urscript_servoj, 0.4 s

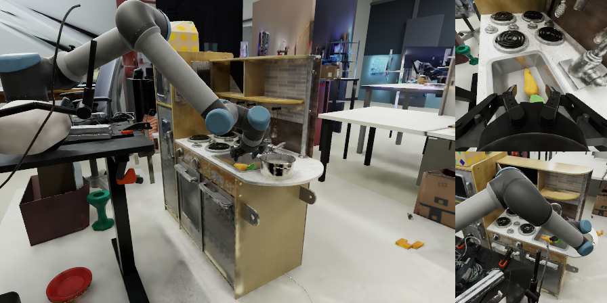R joints -220 -21 68 -118 -49 -123, 726 -225 82, 23 66 -72, 96 -27 6, 66. Camera 150 -1117 437, 46 84 -30, 87 -48 0
servoj([-3.8404, -0.3744, 1.1828, -2.0515, -0.8576, -2.1393])
rq_move(56)

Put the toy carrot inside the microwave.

servoj([-3.8165, -0.3478, 1.1633, -2.0745, -0.8837, -2.2696])
